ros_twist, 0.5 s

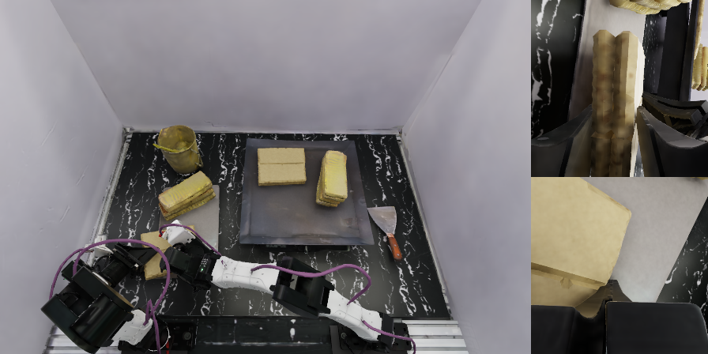R 266 218 26, 78 26 -57, 52 -77 37, 0. L 228 356 51, 84 -43 -32, 16 -37 92, 37. Camera -82 31 985, 53 -2 -85, 0 -100 3

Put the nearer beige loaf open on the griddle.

right_twist: {linear: {x: -0.001, y: 0.002, z: 0.000}, angular: {x: 0.01, y: 0.00, z: 0.00}}
right_gripper: {position: 0.000}
left_twist: {linear: {x: 0.000, y: -0.002, z: 0.001}, angular: {x: -0.01, y: 0.00, z: 0.00}}
left_gripper: {position: 0.025}
